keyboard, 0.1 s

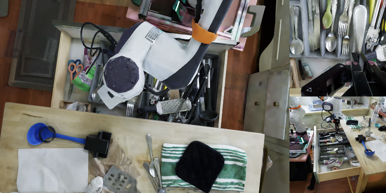R -45 692 57, 0 100 2, 99 0 -16, 9. Camera 751, -1 100 3, 100 1 0

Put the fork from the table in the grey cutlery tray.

> d1 f28 w6 x9
